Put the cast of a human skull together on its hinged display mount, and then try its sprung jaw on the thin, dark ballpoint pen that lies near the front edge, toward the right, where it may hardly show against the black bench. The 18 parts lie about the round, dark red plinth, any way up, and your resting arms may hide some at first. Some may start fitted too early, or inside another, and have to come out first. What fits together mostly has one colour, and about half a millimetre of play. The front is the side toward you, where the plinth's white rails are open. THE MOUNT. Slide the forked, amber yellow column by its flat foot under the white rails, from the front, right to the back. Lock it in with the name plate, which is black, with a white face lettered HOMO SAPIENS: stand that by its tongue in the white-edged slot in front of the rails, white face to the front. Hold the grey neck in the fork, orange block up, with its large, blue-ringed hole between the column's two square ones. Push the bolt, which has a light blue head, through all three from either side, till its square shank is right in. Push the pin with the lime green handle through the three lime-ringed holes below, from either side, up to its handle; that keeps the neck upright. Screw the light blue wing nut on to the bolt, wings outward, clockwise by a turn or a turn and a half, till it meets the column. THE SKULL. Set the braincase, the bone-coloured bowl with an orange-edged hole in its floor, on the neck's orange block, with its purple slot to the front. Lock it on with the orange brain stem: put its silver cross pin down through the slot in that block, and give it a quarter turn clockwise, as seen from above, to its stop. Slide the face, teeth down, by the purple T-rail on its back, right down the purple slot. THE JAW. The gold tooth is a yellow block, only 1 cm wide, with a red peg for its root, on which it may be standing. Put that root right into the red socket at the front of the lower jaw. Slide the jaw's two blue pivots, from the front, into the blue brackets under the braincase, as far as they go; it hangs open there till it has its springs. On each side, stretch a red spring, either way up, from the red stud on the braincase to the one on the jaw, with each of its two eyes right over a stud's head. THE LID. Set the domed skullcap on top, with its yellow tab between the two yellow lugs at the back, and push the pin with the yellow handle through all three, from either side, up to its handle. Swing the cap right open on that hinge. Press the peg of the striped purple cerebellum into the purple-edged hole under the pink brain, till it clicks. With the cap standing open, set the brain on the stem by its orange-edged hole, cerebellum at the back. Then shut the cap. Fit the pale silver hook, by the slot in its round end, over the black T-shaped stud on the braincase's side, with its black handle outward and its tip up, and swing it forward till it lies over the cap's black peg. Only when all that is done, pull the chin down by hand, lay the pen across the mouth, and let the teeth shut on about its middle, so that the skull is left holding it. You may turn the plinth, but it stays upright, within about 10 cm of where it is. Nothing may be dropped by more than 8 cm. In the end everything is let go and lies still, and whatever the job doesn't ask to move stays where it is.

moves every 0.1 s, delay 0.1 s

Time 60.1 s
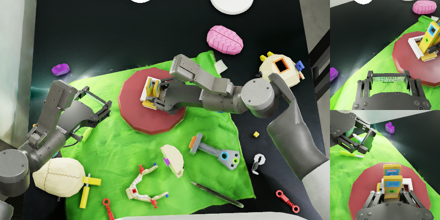C572 R493712325415548523527501596024e589666244 L464709321547548574584500446057e412658196

R502499509
R502499509
R502499508
R502499508
R502499508
